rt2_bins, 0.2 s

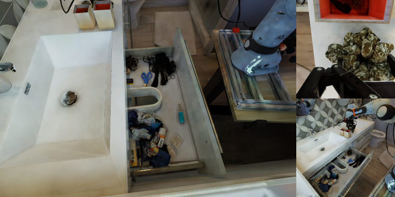R 738 -196 50, 0 -2 -100, 99 16 0, 68. Camera 473 512 435, 2 -45 -89, -100 -5 0

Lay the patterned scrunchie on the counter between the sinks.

0 126 128 120 129 129 129 167
